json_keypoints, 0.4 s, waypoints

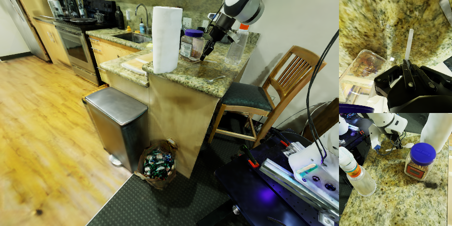R 652 83 64, 21 31 -93, -82 57 1, 8. Camera 33 632 319, 66 -38 -65, -46 -89 6
{"arm": {"points": [627.7, 46.0, 175.8, 663.8, 75.3, 64.3, 641.0, 91.1, 64.5]}}

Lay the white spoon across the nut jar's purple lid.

{"arm": {"points": [650.6, 57.2, 326.0, 695.2, 77.4, 216.0, 683.9, 94.3, 216.4]}}
